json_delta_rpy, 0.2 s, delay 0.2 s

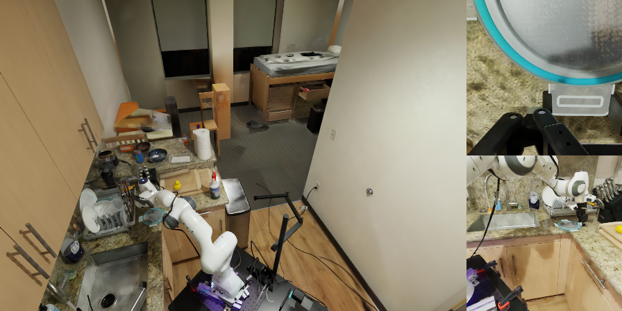R 805 -83 174, 13 -10 -99, 59 80 -1, 54. Camera -483 492 1614, 50 -63 -59, -79 -62 0

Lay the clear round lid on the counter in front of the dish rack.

{"arm": {"position": {"x": 0.4, "y": 0.0, "z": -0.2}, "grip": 0.16}}
